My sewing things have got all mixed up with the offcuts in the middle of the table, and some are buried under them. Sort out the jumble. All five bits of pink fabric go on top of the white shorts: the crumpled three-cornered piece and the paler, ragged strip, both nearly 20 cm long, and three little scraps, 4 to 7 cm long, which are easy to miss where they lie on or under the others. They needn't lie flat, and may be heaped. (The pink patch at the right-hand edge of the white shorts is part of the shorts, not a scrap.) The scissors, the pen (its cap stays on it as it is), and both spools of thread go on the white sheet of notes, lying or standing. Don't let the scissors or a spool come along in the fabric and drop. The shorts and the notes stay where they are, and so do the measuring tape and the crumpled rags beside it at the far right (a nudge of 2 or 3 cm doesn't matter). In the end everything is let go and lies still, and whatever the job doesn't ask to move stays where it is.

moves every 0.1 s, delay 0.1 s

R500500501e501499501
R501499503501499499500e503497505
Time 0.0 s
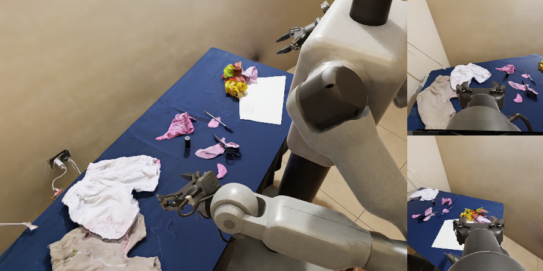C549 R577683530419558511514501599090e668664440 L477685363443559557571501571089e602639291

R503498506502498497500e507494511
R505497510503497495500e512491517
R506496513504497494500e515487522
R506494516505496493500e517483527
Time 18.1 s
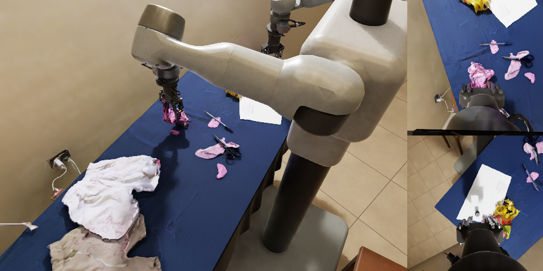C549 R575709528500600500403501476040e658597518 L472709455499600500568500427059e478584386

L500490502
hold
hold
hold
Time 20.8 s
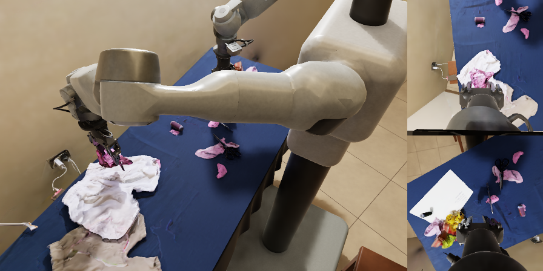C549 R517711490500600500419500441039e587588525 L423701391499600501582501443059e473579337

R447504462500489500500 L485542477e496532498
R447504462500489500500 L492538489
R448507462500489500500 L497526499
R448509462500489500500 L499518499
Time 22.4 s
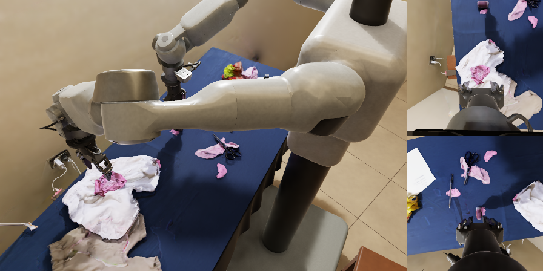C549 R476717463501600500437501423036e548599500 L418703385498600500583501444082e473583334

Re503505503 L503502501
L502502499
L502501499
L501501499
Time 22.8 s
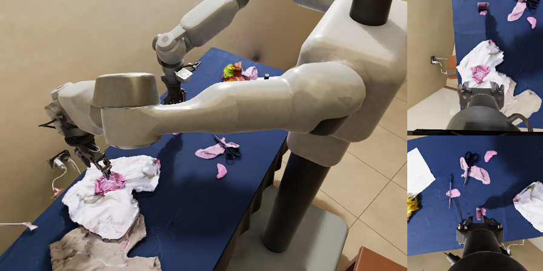C549 R476717463501600500437501423036e548600501 L419703385499600500583501444082e473584333

hold
hold
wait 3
R493514502500499500500
R484528504
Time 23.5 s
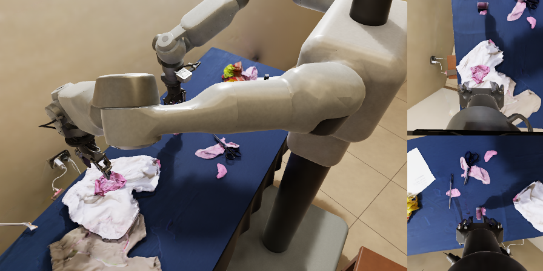C549 R475718463500600500437500422036e547602499 L419704385499600500583501444082e473584332

R488535502500499500500
R495534499
R500525498e499522493
R501517499e501519497
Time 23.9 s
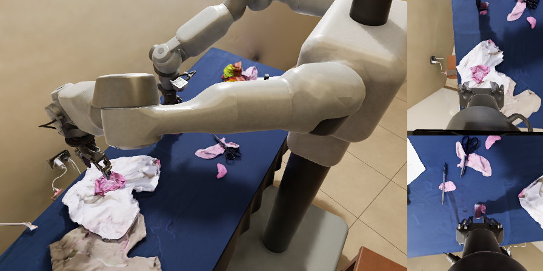C549 R471730465500600501438501421036e545608496 L419704385499600500583501444082e473584332

R501508496
R501504498
R503504498
R503504498
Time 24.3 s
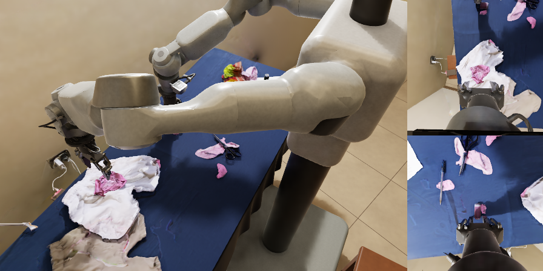C549 R471731464500600500438500422035e545611495 L419704385499600500583501444082e473584332

R503504498
R503504498
R503504498
R503504498
R503504498
R503504498
R503504498
R503504498
R503504498
R503501498
R503499498
R503499498500500499464
R501499499500500500464
R500499499500499500475
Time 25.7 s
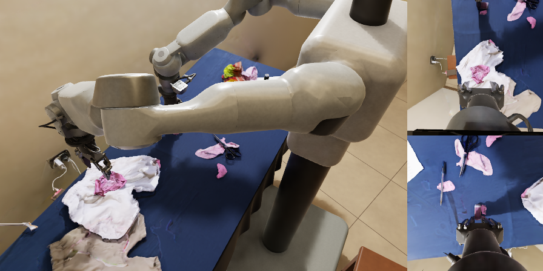C549 R472731464501600500438501422022e546611495 L419704385499600500583501444082e473584332

R499499499500499500478
R499499499500500500478
R499499500500500500478
R499492500
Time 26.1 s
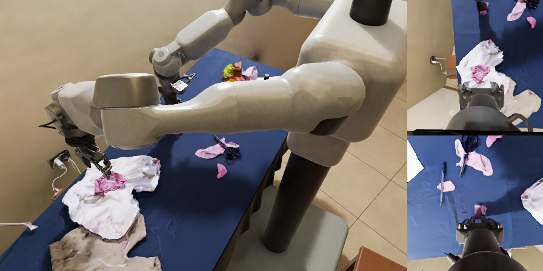C549 R471731464501600500438501422022e546611496 L419704385499600500583501444082e473584332

R499484500
R499473500e506491510
R499467500e507489511
R497469499
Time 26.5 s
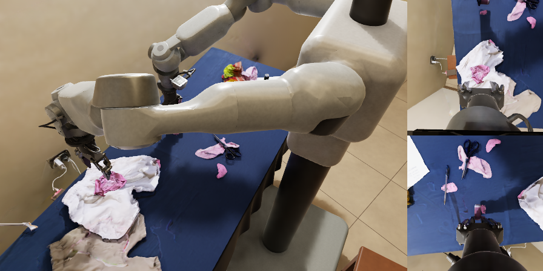C549 R472722464501600501438501421022e546608497 L419704385499600500583501444082e473584332

R498473500
R499485500
R499494500
hold
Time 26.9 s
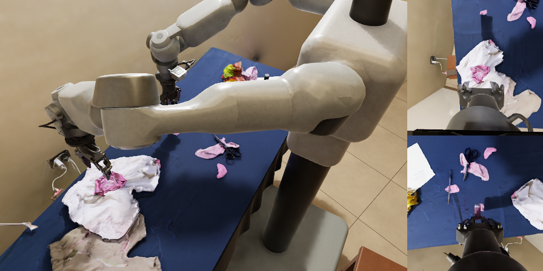C549 R471716464501600500438501421022e548605500 L419704385499600500583501444082e473584332

hold
R511499506500503500490
R522499511500506500490
R540499522500510500490
R552500528500513500490
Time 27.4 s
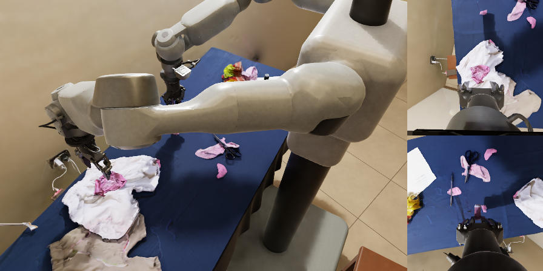C549 R479715467500600500432500427022e555603506 L419704385499600500583501444082e473584332

R560500533500515500490
R561500533500515500490e551486537
R561499533500515500490e553485533 L509502511500493500495
R561499533500515499490 L517503522501485500495
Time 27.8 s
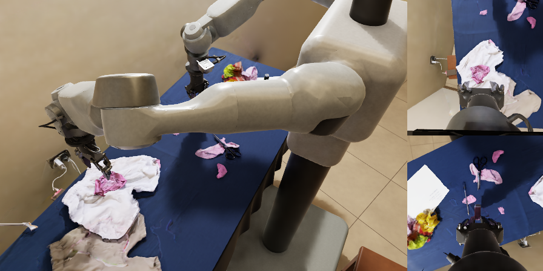C549 R502716479500600501418501443022e574600520 L419704385499600500586501448082e473584333

R561499532499515500490 L528505537501479499492
R561500532499515500490 L533506542501474499492
R562500533500515500490 L536507546502473499492
R561499532500516500490 L536507543502473499492
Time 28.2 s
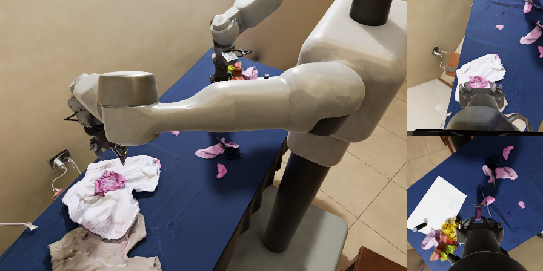C549 R526715490500600501408500461022e598597528 L431706401499600501599501483071e472583340

R561499531500516500490 L535506542501473499492e502449570
R560500532500516500490 L530504538498470501492e509444583
R561500531500516500490 L530504539497465502492e515454583
R561500531500516500490 L534506542497462502492e517468576
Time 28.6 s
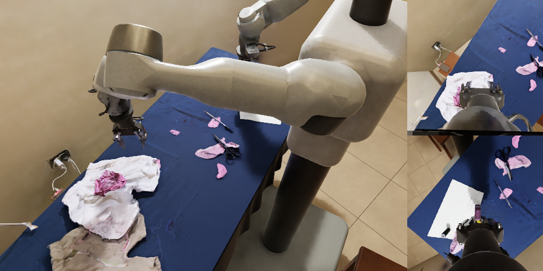C549 R552715503500600501401501483022e627596529 L446709420501600505598498519060e474574361

R558509529499513500490 L536506544497460503492e515482563
R554518528499509500490 L539507546497460502492e513493551
R541527520500505499490 L542509547498461501492e509505540
R529532512 L544511548498463500492e504516530
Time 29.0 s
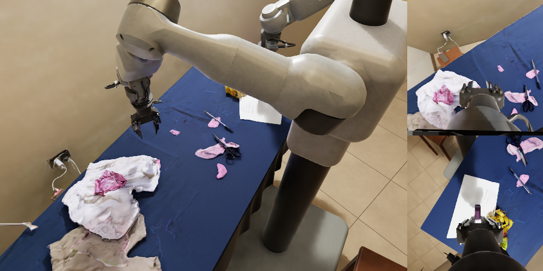C549 R568721512500600501400500493022e643597525 L456710435496600504582501557051e476574374

R516527505 L545514545499467499492e489549499
R511520502 L539513543501472499493
R504510500 L530511534502482498495
R502505500 L526508529502492497500e499547498
